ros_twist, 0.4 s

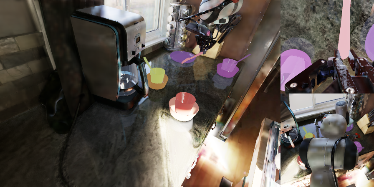R 528 -355 124, -3 -23 -97, 94 -35 5, 21. Camera 263 537 442, 51 -61 -61, -75 -66 2

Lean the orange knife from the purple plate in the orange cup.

twist: {linear: {x: -0.036, y: 0.126, z: 0.054}, angular: {x: -0.26, y: 0.03, z: 0.10}}
gripper: {position: 0.000}
